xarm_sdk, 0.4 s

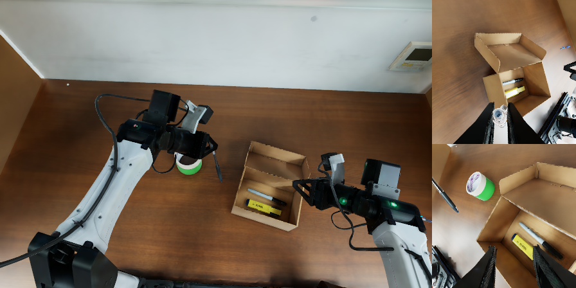R 284 -184 198, 45 64 -62, 33 -76 -56, 35. L 365 54 239, 23 -69 -68, -44 -70 56, 12. Camera 69 33 848, 45 2 -89, 5 -100 0
right.set_servo_cartesian([284.1, -184.1, 197.8, -138.0, -33.5, -3.3])
right.set_gripper_position(311)
left.set_servo_cartesian([365.0, 53.9, 238.9, 140.5, -27.8, -11.4])
left.set_gripper_position(110)

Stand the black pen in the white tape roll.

right.set_servo_cartesian([274.3, -245.1, 171.3, -141.0, -26.4, -16.4])
right.set_gripper_position(315)
left.set_servo_cartesian([391.4, 71.2, 235.0, 147.6, -30.1, -13.9])
left.set_gripper_position(74)
